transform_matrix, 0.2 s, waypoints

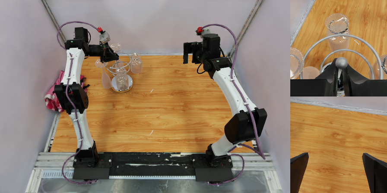R 463 -217 298, 87 14 -47, 15 -99 0, 93. L 485 184 272, 25 -92 -31, -96 -26 1, 6. Camera -177 13 968, 51 2 -86, 0 -100 -2
right matrix: 0.465 0.153 0.872 0.463 0.072 -0.988 0.135 -0.217 0.882 0.000 -0.471 0.298; gripper: 0.093
left matrix: 0.094 -0.964 0.248 0.485 -0.291 -0.265 -0.919 0.184 0.952 0.014 -0.306 0.272; gripper: 0.006

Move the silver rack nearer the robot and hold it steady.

right matrix: 0.465 0.153 0.872 0.463 0.072 -0.988 0.135 -0.217 0.882 0.000 -0.471 0.299
left matrix: 0.079 -0.965 0.249 0.480 -0.268 -0.261 -0.928 0.181 0.960 0.007 -0.279 0.293; gripper: 0.000
